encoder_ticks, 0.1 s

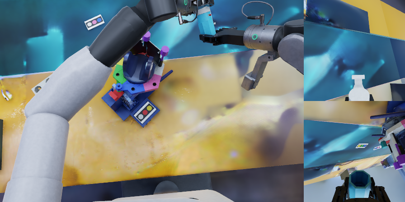R joints 73 71 -83 -104 -73 -36 6, 501 -181 214, 53 53 -66, -40 85 36, 42. L joints -71 0 61 -62 -130 31 57, 571 -159 252, 39 -52 -76, -9 -84 54, 42. Camera 151 -13 854, 25 3 -97, -9 -99 -6
2875,2855,1098,866,1219,1638,2117,42,1245,2048,2746,1340,563,2400,2701,42

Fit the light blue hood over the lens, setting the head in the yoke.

2856,2854,1094,943,1189,1643,1946,0,1244,2048,2746,1341,563,2402,2699,0
